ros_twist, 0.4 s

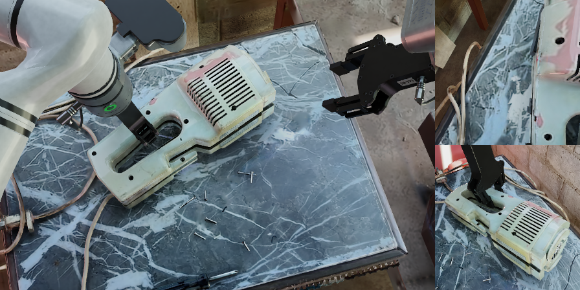R 403 -204 152, 31 53 -79, 87 -49 1, 45. L 458 36 58, 13 -13 -98, -88 -47 -5, 33. Camera 119 21 790, 36 -10 -93, -26 -96 0

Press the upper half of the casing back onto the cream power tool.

right_twist: {linear: {x: 0.000, y: 0.000, z: 0.000}, angular: {x: 0.00, y: 0.00, z: 0.00}}
right_gripper: {position: 0.046}
left_twist: {linear: {x: -0.006, y: 0.008, z: 0.080}, angular: {x: 0.00, y: -0.01, z: 0.00}}
left_gripper: {position: 0.015}
